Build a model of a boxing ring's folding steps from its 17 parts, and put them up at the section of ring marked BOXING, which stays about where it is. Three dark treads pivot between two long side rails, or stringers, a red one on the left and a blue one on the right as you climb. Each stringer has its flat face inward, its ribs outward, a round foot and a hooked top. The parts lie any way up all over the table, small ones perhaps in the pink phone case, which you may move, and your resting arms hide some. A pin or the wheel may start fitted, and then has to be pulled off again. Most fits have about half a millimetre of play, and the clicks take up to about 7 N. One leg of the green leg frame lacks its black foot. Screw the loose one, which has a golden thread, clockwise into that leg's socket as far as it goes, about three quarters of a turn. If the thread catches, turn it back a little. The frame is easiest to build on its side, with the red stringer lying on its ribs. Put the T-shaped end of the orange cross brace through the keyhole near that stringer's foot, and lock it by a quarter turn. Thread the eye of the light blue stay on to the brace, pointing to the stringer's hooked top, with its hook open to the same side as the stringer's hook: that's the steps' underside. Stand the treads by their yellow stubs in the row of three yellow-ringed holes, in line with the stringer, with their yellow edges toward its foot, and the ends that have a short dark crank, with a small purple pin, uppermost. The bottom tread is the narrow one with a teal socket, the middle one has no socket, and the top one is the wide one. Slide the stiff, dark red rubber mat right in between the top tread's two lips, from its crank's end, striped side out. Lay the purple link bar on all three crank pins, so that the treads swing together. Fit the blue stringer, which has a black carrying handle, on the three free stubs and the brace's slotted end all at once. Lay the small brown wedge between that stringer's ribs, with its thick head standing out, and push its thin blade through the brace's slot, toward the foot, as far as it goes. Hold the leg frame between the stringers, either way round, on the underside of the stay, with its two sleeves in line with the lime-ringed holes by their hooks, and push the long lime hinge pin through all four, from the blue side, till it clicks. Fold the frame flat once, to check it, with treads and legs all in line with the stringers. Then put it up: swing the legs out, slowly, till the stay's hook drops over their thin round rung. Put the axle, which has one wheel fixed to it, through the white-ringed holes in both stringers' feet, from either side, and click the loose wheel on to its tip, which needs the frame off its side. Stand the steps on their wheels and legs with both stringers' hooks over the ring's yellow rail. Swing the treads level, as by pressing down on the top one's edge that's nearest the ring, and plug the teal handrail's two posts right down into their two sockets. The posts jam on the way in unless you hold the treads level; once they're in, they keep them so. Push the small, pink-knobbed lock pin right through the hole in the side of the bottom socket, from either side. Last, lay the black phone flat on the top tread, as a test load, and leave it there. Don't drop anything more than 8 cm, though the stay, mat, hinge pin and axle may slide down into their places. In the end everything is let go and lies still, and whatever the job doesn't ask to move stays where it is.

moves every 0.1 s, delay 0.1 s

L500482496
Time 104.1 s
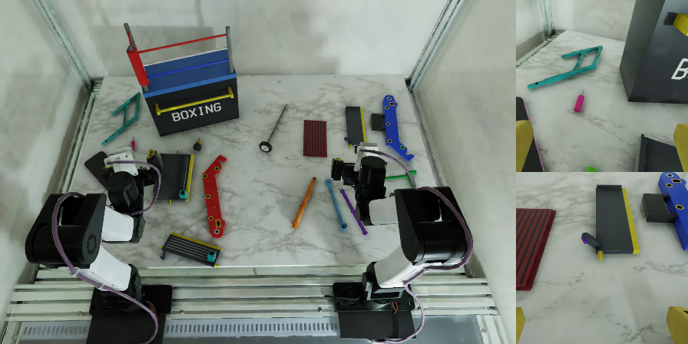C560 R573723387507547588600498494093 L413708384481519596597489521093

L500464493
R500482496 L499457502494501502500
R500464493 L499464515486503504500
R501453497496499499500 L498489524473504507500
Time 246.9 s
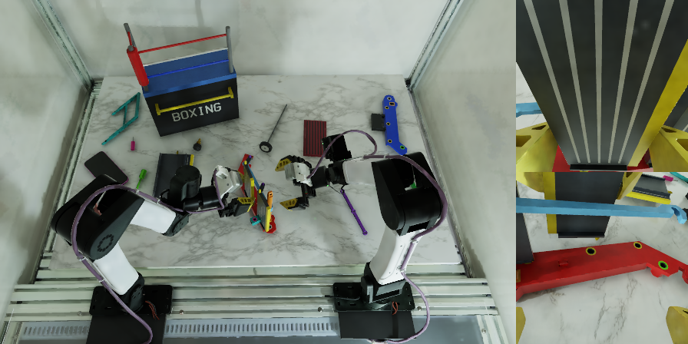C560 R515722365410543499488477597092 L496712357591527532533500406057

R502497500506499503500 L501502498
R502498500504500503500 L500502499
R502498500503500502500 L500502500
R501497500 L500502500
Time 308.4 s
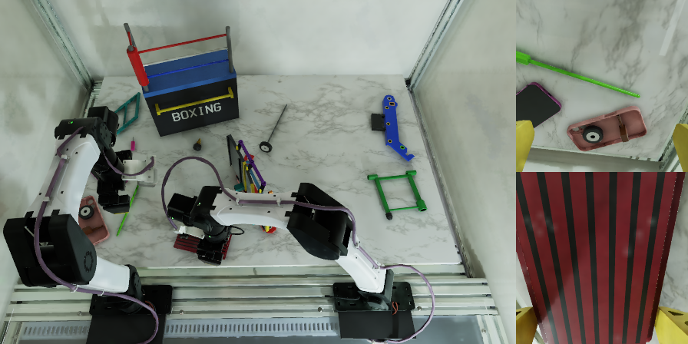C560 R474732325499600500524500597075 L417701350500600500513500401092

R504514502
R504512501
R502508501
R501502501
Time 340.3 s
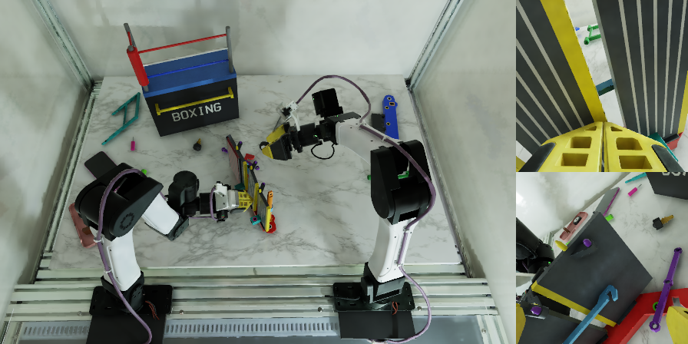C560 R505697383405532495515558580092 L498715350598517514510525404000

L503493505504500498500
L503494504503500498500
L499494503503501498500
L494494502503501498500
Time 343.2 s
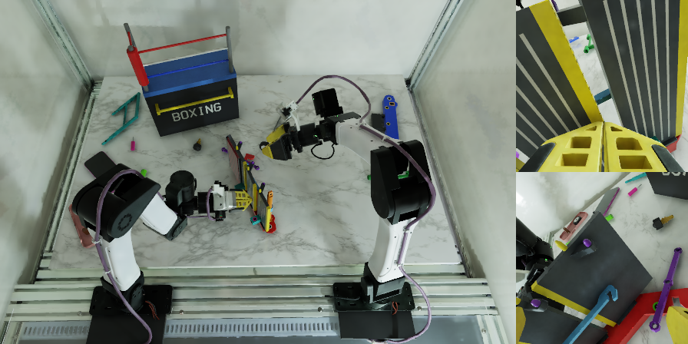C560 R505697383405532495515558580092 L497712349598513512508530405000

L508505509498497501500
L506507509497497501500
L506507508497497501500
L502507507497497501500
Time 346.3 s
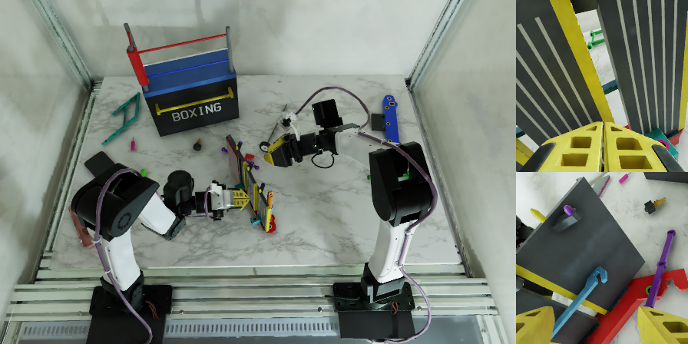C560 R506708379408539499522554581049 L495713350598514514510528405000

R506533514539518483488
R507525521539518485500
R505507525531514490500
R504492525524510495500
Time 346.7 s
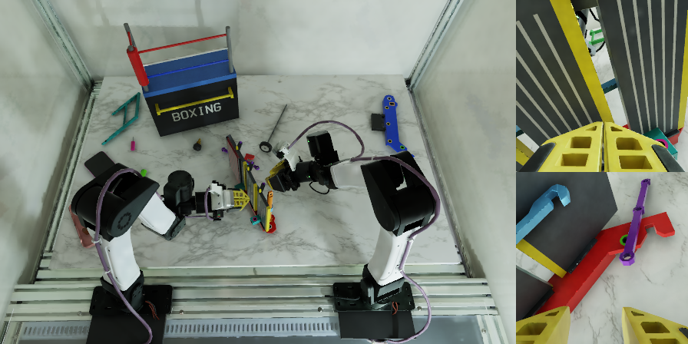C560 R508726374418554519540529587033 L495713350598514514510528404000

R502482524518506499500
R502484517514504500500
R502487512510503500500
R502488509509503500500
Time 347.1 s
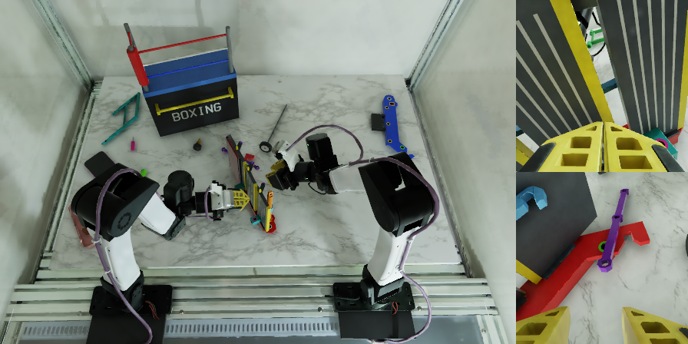C560 R508726378420553529545519588033 L495713350598515514510528404000

R502490506507502500500
R501492504505501500500
R500495502503500500500
hold
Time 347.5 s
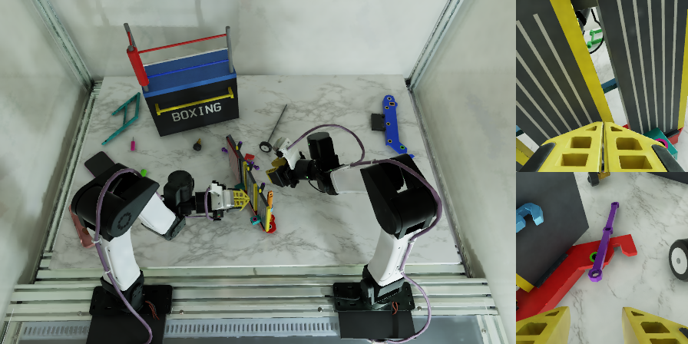C560 R509723380421551534546513588033 L495713350598514514510528404000

hold
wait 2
R492505501501499499500
R485510504502499499500
R485510504
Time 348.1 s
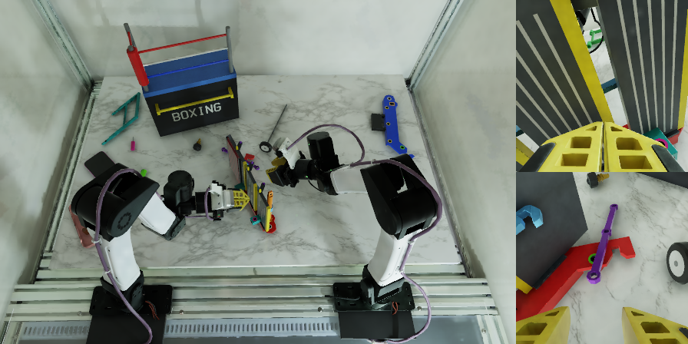C560 R508723380421550535546511588033 L495713350598514514510528404000

R484514507
R485516511
R485514512
R485510513
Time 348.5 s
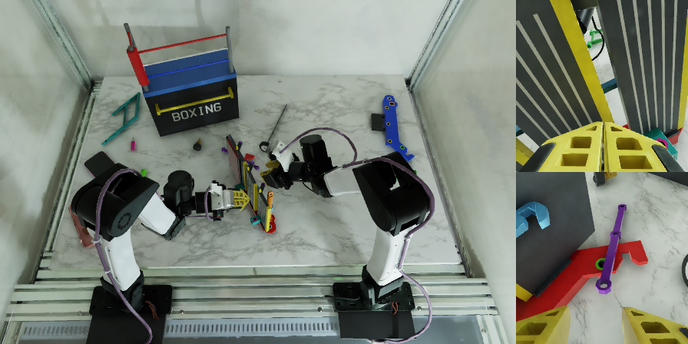C560 R504726380421551535545509589033 L495713350598514514510528404000

R487507513
R488507513
R488509512
R488510511
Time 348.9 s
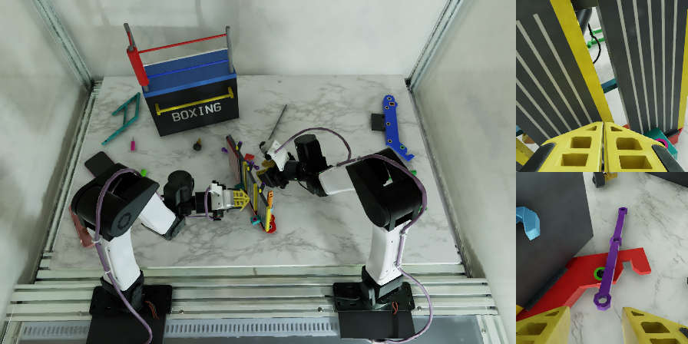C560 R501727382421550535544507589033 L495713350598514514510528404000

R488510510
R489509509
R492508508
R494507508
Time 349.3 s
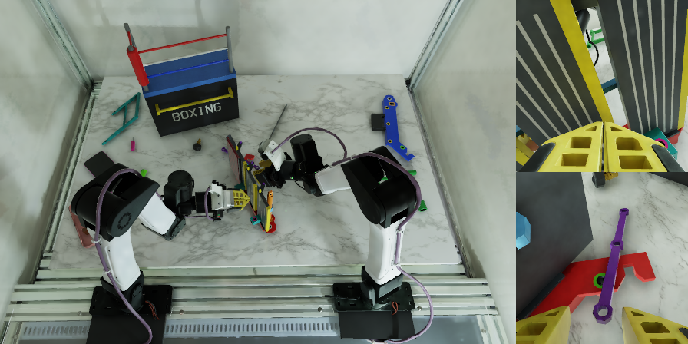C560 R499728382421551535544507589033 L495713350598515514510528404000

R495506508
R495507508
R495507508498502501468
R496506505498501501468
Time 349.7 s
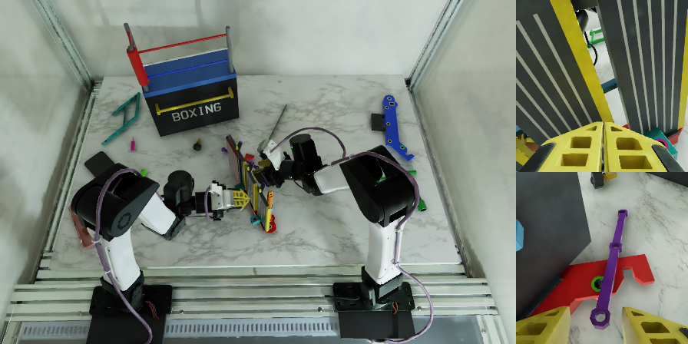C560 R499729384421550535545508589023 L495713350598514514510528404000

R498503502498501500487
R499503500499500500488
R500502500499500500488
R500503499499500499488
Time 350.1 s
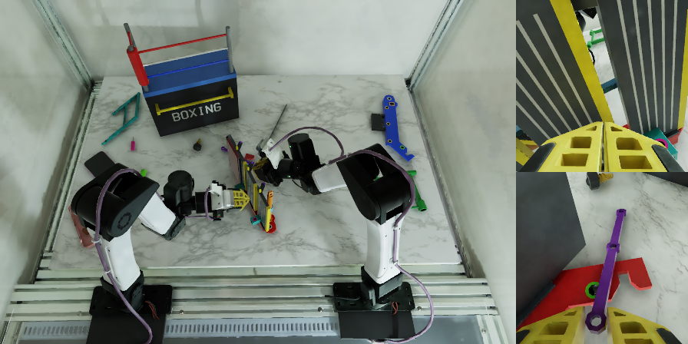C560 R498729385421550536546509588013 L495713350598514514510528404000

R500502499
R500502498
R501502498
R501502498
R501502498
R501502499
R501502499
R501502498
R501502498
R501502498
R501502498
R501502498
R501502498
R501500498500500501490
R501499498
R502497498501500502490
R502496498502500503490
R502494498503500504490
R502492498504500505490
R503491498504500506490
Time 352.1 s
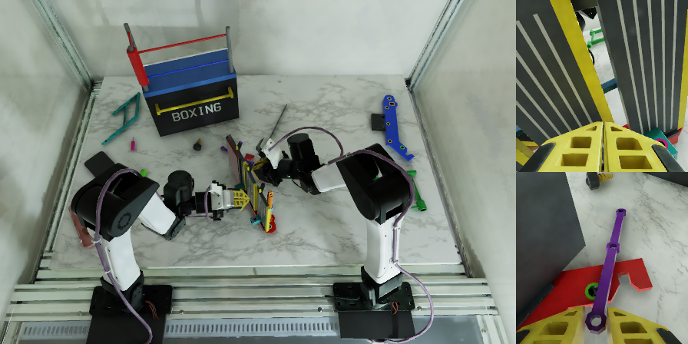C560 R498729385421550536546508588013 L495713350598514514510528404000

R503488499505500507490
R504487499505500507490
R504486498506500507490
R504485498506499507490
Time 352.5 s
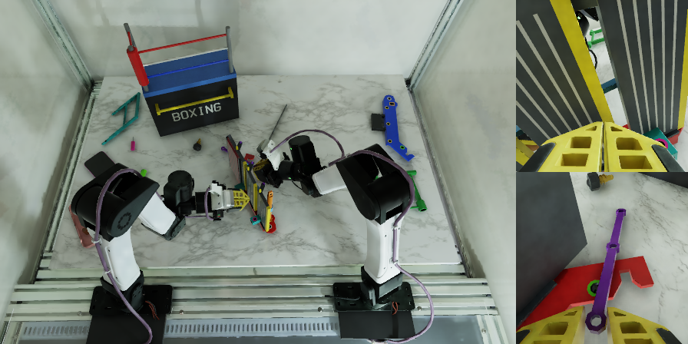C560 R498729384421548537546508588013 L495713350598515514510528404000

R505484498506499507490
R506482499506499507490
R507481499506499507490
R508480499507499508490
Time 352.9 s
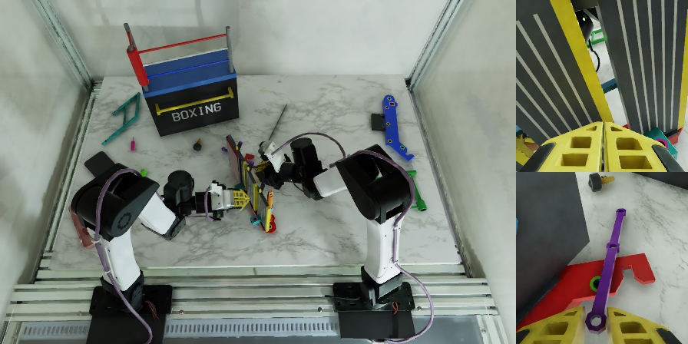C560 R499729383420546538546508588013 L495713350598514514510528404000

R509479499507499508490
R514479498507499507490
R519479496507499506490
R524479495507498505490
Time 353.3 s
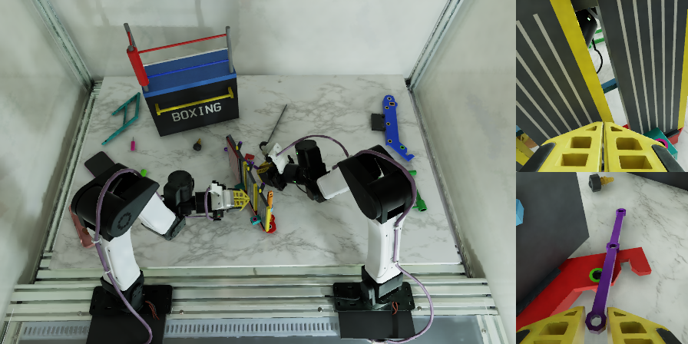C560 R501729382419545538546508589013 L495713350598514514510528404000

R525480494507498504490
R531481491508496503490
R536482487508495502490
R528484488508494502490
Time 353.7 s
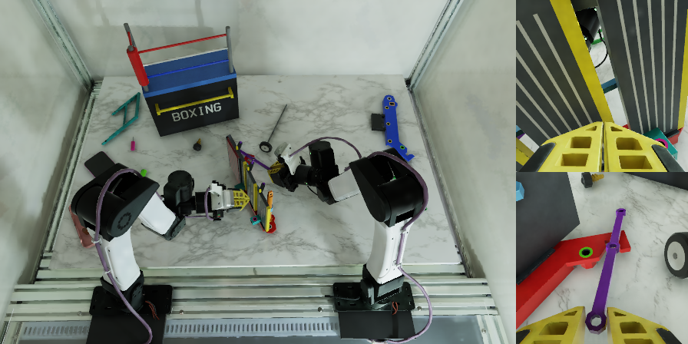C560 R511728381420544540548508588013 L495713350598514514510528404000

R521485488507494502490
R517487487507493502490
R520488485506493502490
R523488486506494502490
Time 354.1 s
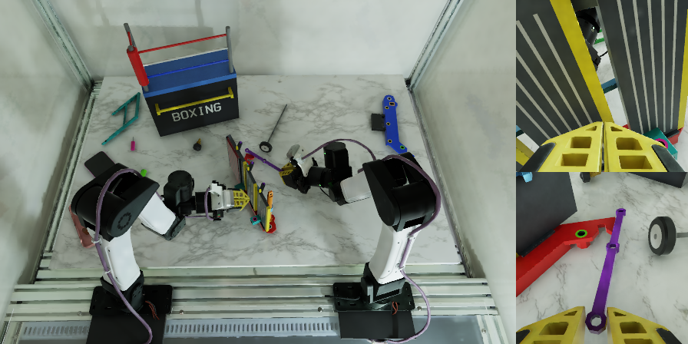C560 R518727379419544539546506588013 L495713350598514514510528404000

R523488486506494502490
R521489485505494502490
R521490484505494502490
R521490484505494502490
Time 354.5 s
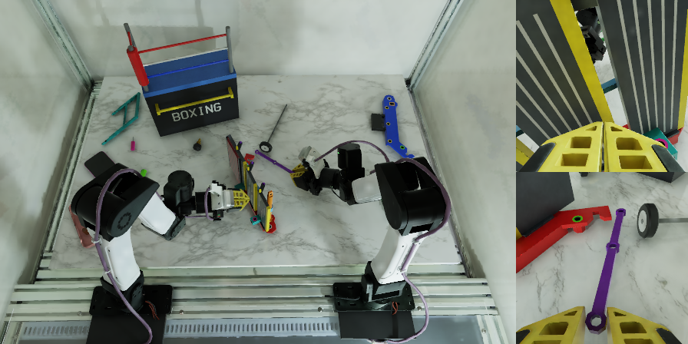C560 R525727378419544539546505589012 L495713350598514514510528404000

R517495484505494502490
R513498485505494502490
R510502486504494502490
R510504487504494502490
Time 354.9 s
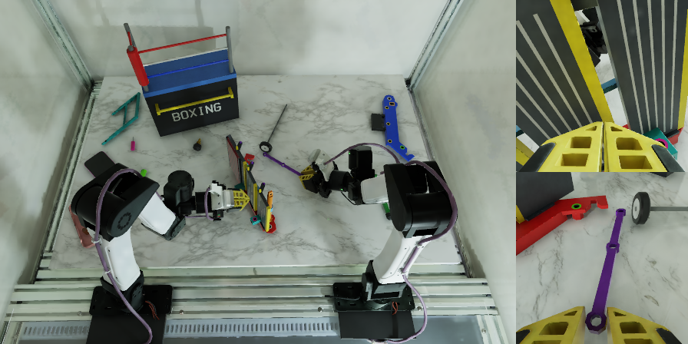C560 R532727376419544539545503589012 L495713350598514514510528404000

R507505489503495503490
R504506489502495503490
R500508488501496503490
R500506490502496503490
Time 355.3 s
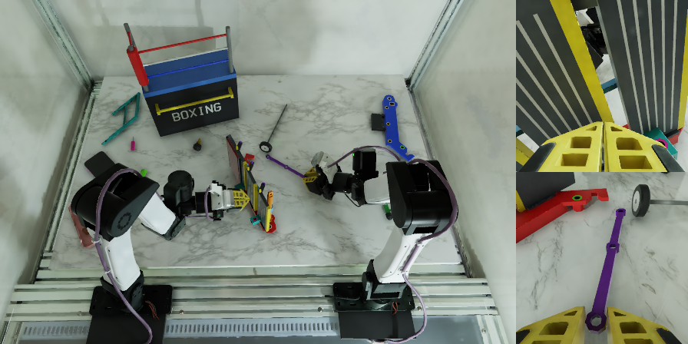C560 R534729375419544538543501590012 L495713350598514514510528404000

R500505492502497503490
R500503495504497503490
R500502496505497504490
R500503496505497504490
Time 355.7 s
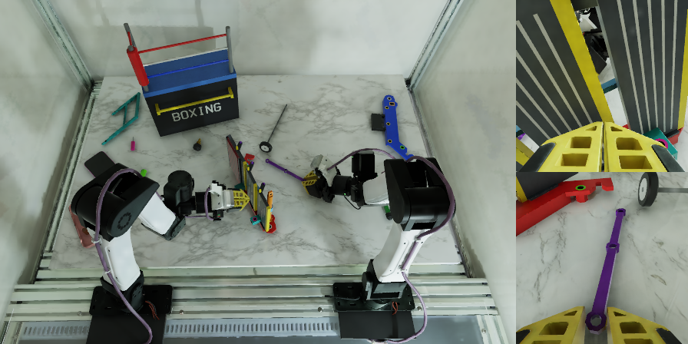C560 R534732374419545536542503591012 L495713350598514514510528404000

R500505495504498503490
R501506494503498503490
R501507494503498502490
R502506493
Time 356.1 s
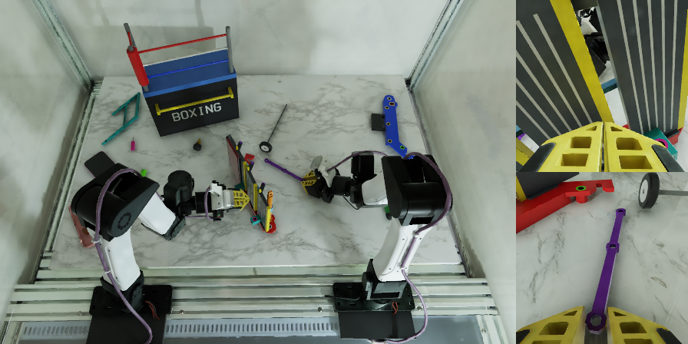C560 R534733375417543537541501591012 L495713350598514514510528404000

R502505493
R502504492
R502505492
R502504492
R502504492
